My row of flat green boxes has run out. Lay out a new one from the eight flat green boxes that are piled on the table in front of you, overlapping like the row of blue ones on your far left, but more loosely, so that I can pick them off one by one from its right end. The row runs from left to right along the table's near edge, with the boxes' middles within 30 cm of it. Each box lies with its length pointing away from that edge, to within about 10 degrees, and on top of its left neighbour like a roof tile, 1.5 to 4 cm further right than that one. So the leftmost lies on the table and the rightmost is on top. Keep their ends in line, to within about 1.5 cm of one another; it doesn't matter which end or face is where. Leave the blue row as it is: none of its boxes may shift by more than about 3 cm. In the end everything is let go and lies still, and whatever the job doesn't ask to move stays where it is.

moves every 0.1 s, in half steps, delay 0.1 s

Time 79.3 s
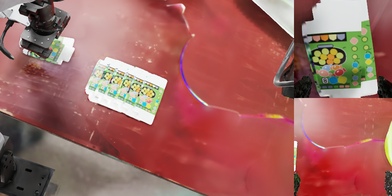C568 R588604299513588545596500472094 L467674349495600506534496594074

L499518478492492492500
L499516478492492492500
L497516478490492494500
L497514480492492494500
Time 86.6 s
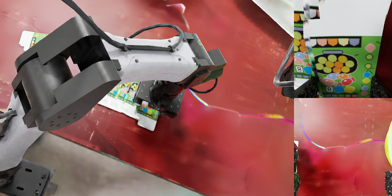C568 R588604299513588545596500472094 L531677310485599498594513469059

L548498517512512483500
L546498517510510483500
L542496518510506483500
L533494518509502485500
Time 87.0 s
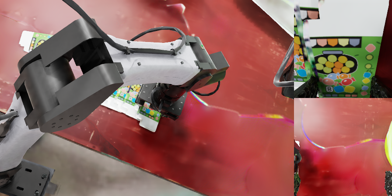C568 R588604299513588545596500472094 L534678310487599499593512464059

L523494517507498488500
L513494511506498492500
L506494509503498495500
L501494506
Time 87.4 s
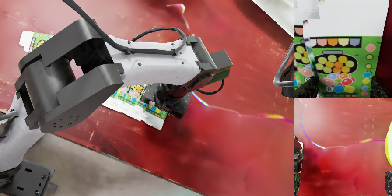C568 R588604299513588545596500472094 L537678312492600502593508463059

L497494503
L496494501
L496494501
L498494500
L498494500
L498494500
L498494499
L498496499
L498496499
L498496499
L495494497500500502516
L493494496499500502516
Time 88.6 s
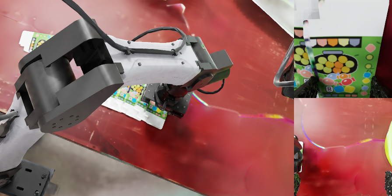C568 R588604299513588545596500472094 L538678312493600503593508463064

L493484498499498502511
L493474498
L476462510500490502500
L458450523502480500500
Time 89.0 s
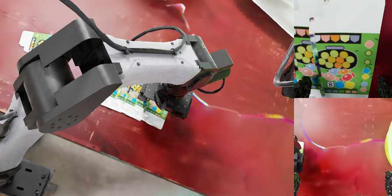C568 R588604299513588545596500472094 L537676312493600503593507463074

L413452549501458498500
L371464568500440500500
L334486579497418503500
L333500581498408500500
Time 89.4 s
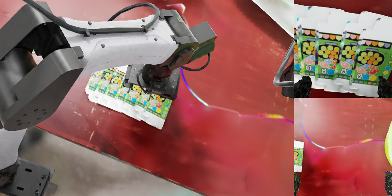C568 R588604299513588545596500472094 L525668321497600504598504483074

L340508577500396498500
L351510579500390494500
L364514575502384493500
L373518571504382491500
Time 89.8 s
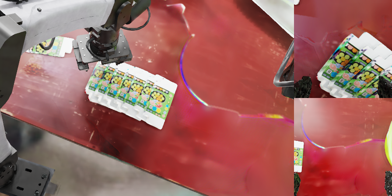C568 R588604299513588545596500472094 L494667337495600502590504544074

L389524561504384491500
L402528553503386489500
L422530544501396489500
L435534537501404489500
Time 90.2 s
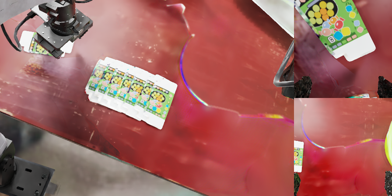C568 R588604299513588545596500472094 L474668348495600504551499586074

L456542523498424490500
L468550514496438491500
L484554500490458492500
L492558492488474493500
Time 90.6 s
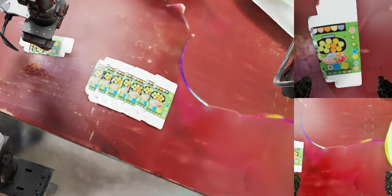C568 R588604299513588545596500472094 L467670353496600508520493598074

L500552485486484493500
L502546483486490493500
L504540484486494495500
L504540484486494495500
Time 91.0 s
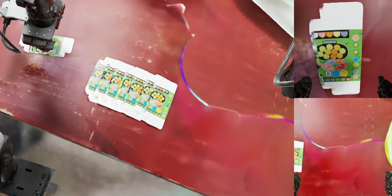C568 R588604299513588545596500472094 L466671353496600507516493599074

L502540485486494495500
L504538484486496495500
L502532485489496497500
L502518491495498497500
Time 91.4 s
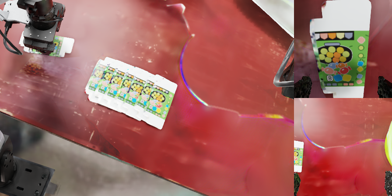C568 R588604299513588545596500472094 L467675351497600503514497599074

L501506498
hold
hold
hold
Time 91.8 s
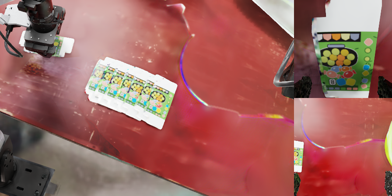C568 R588604299513588545596500472094 L467676351498600502513498599074

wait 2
L500502500
L501504504500498500500
L501506504
L501510506
L501512504
L500514502
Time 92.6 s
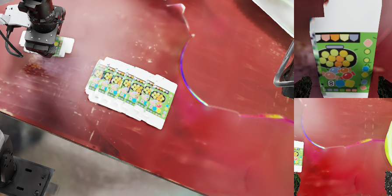C568 R588604299513588545596500472094 L467677351498600502513498599074

L500512500
L500510498498500500500
L500506500
L500504502
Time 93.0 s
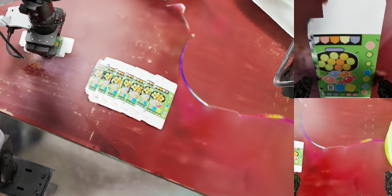C568 R588604299513588545596500472094 L467679351498600502513499599074

hold
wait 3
L500502502500500500495
L500502502498500500495
L500500502500500500492
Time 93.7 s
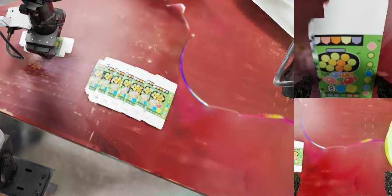C568 R588604299513588545596500472094 L467679351498600501513499599072

L499500504500500500492
L500500506502500500492
L500500506502500500492
L499500504502500500492
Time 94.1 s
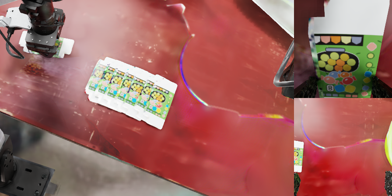C568 R588604299513588545596500472094 L467679351498600500513500599059

L499500504502500500492
L501500504502500500492
L501500504502500500495
L501500504502500501506
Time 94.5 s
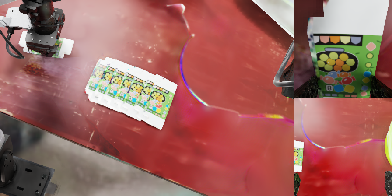C568 R588604299513588545596500472094 L467679351498600500513500599059

L501500504
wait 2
L499486494498500500504
L495472489494498501500
L516458482497506503500
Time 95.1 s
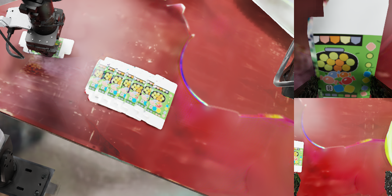C568 R588604299513588545596500472094 L467679351498600500513500599059

L535444475499512502500
L575440446495530503500
L609434425497546505500
L637432412499564504500
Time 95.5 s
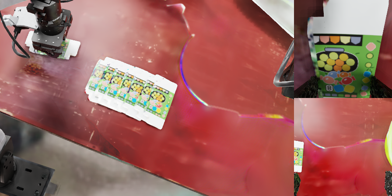C568 R588604299513588545596500472094 L474677348498600499521501598059

L642432407499574504500
L639442405500586506500
L635450406498596507500
L627462406496604509500
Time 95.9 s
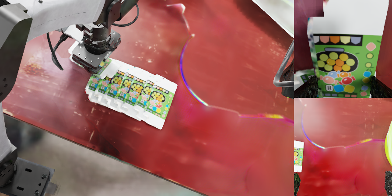C568 R588604299513588545596500472094 L504671334499600502562500578059

L618478411495608514500
L600492415494610516500
L590496422494612518500
L574496434498608515500
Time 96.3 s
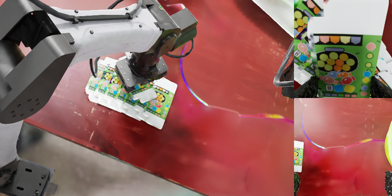C568 R588604299513588545596500472094 L525671323499600501591501541059

L566496444500604515500
L550498452500592515500
L542500461501584514500
L523502469501568512500
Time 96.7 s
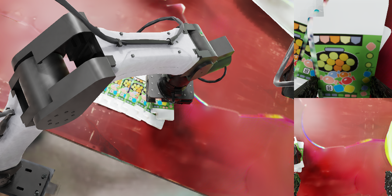C568 R588604299513588545596500472094 L542675314498600502600502491059

L511504477503554512500
L498500484503538512500
L493496489502526510500
L492490492504518507500
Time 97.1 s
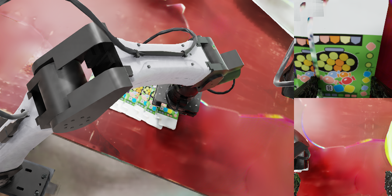C568 R588604299513588545596500472094 L544678311496600501596505473059

L492486494504514507500
L492486494504512507500
L492486494504512507500
L492486494504510507500
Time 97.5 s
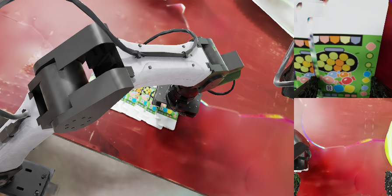C568 R588604299513588545596500472094 L544678311495600502596505472059

L492486492504510507500
L490486492501508506500
L490490494501506506500
L491490498
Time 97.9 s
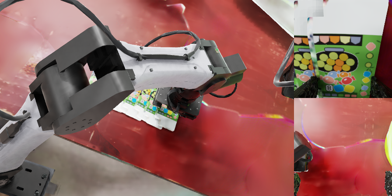C568 R588604299513588545596500472094 L544677311494600503595507468059

L494492501
L498494500
L500494500
L502494500
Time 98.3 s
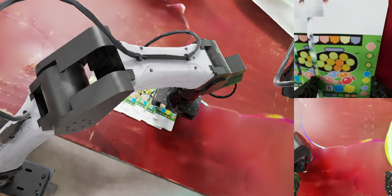C568 R588604299513588545596500472094 L543677311492600503594509467059

L502496500
L502496500
L502496500
L502496500
L502496500
L502496500
L502496500
L502496500
L500498498500500500516
L497500497498500500516
L495484497498500500514
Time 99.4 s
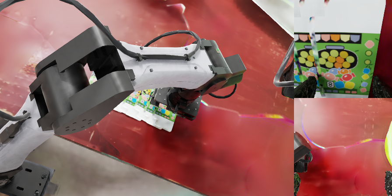C568 R588604299513588545596500472094 L543677310492600503594509467073

L495470497
L491458498
L492446502
L472430511500502498500
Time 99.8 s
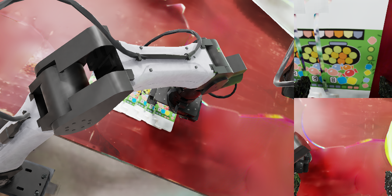C568 R588604299513588545596500472094 L542674310490599503594510467077

L450420523500504498500
L410418537500506498500
L374426550
L337444557497504505506
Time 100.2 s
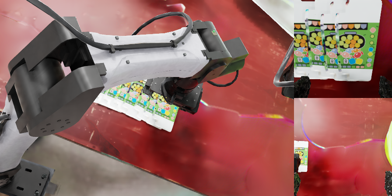C568 R588604299513588545596500472094 L537663313495600505594506465077

L327456560496506507506
L324468557496510507505
L326472556496510507500
L334478552496510507500
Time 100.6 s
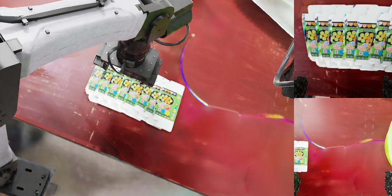C568 R588604299513588545596500472094 L507653325495600504594506468084

L341482548495510505500
L359488539495510505500
L376494531495510505500
L408498521497508503500
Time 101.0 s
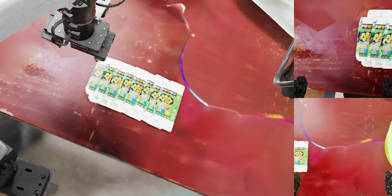C568 R588604299513588545596500472094 L484649334494600505595507470084

L433502511497506503500
L461506502495506503500
L478508495494504501500
L486508493494502501500
